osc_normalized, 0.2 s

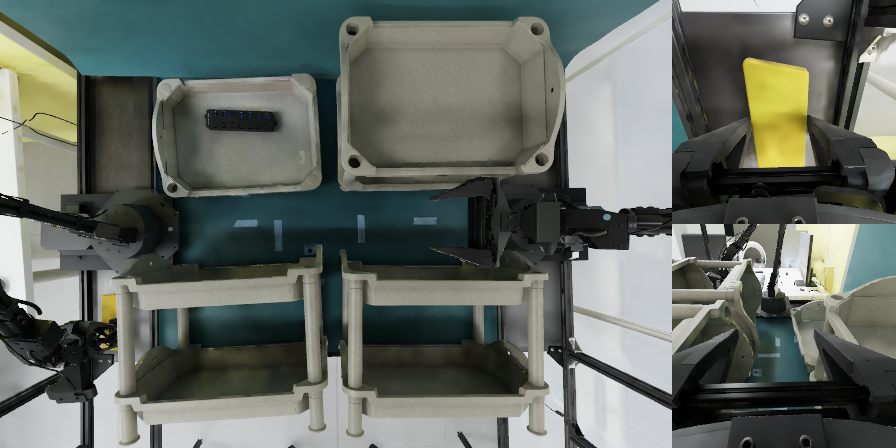R 2 -179 292, 2 100 2, 100 -2 3, 74. L -225 524 25, -4 6 -100, -1 100 6, 57. Camera -14 5 857, 3 -3 -100, -2 -100 3

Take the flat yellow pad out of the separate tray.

[0.000, 0.000, 0.000, 0.000, 0.000, 0.000, -1.00, 0.017, -0.006, -0.021, -0.004, -0.029, 0.005, 0.41]
